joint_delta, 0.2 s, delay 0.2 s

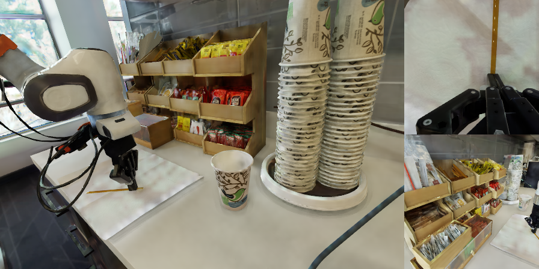R joints -17 -8 11 -156 1 149 44, 400 -42 15, 1 0 -100, 77 64 0, 3. Camera 213 -511 335, 66 64 -39, 66 -74 -11

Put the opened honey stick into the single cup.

R499497500496499499498497
